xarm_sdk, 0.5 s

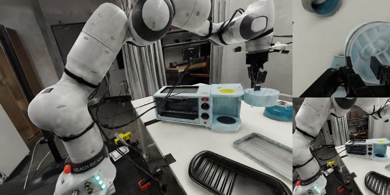R 757 -169 205, 8 -3 -100, -77 -64 -4, 37. Camera 62 -427 426, 40 86 -32, 87 -46 -16
arm.set_servo_cartesian([757.1, -169.1, 204.8, -177.7, -4.5, -50.6])
arm.set_gripper_position(361)

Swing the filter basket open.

arm.set_servo_cartesian([766.2, -151.8, 175.3, -179.9, -6.4, -35.8])
arm.set_gripper_position(362)
